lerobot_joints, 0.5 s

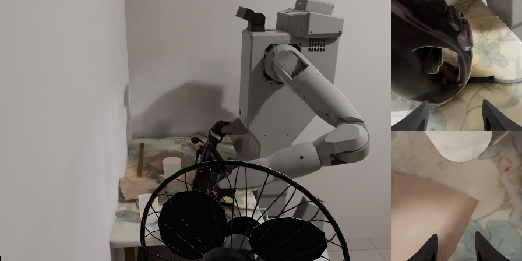R joints 33 -14 15 124 -17 -47 -1, 332 -82 45, 56 38 -74, 31 -92 -23, 35. L joints -39 63 13 -104 27 -40 78, 295 365 160, -13 -88 -46, -90 30 -32, 49. Camera 551 1733 893, -10 -93 -34, -99 11 0
{"right_j1.pos": 33.1, "right_j2.pos": -14.2, "right_j3.pos": 14.9, "right_j4.pos": 123.9, "right_j5.pos": -16.8, "right_j6.pos": -47.2, "right_j7.pos": -0.7, "right_grip.pos": 39, "left_j1.pos": -38.8, "left_j2.pos": 63.2, "left_j3.pos": 13.1, "left_j4.pos": -103.7, "left_j5.pos": 27.5, "left_j6.pos": -40.1, "left_j7.pos": 78.5, "left_grip.pos": 55}

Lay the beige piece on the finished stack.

{"right_j1.pos": 32.8, "right_j2.pos": -14.0, "right_j3.pos": 15.9, "right_j4.pos": 121.7, "right_j5.pos": -16.5, "right_j6.pos": -45.4, "right_j7.pos": -0.7, "right_grip.pos": 40, "left_j1.pos": -38.7, "left_j2.pos": 63.3, "left_j3.pos": 13.3, "left_j4.pos": -103.7, "left_j5.pos": 27.4, "left_j6.pos": -39.9, "left_j7.pos": 78.5, "left_grip.pos": 55}
